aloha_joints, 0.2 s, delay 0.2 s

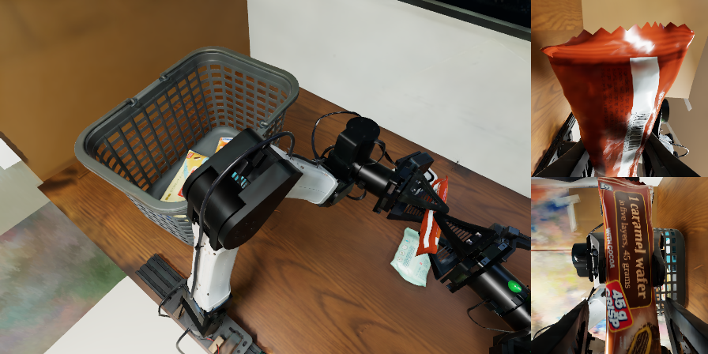R joints 17 88 38 51 -54 92, 328 -2 252, 32 95 -1, -1 0 -100, 57. L joints -12 105 57 49 79 -92, 360 8 247, -2 -100 -1, 4 -1 100, 33. Camera -38 61 727, 46 37 -80, 63 -78 0
[-0.214, 1.837, 0.991, 0.854, 1.385, -1.603, 0.34, 0.293, 1.536, 0.660, 0.890, -0.948, 1.610, 0.58]

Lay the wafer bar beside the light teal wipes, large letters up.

[-0.214, 1.837, 0.991, 0.854, 1.385, -1.603, 0.31, 0.299, 1.542, 0.663, 0.890, -0.941, 1.605, 0.57]
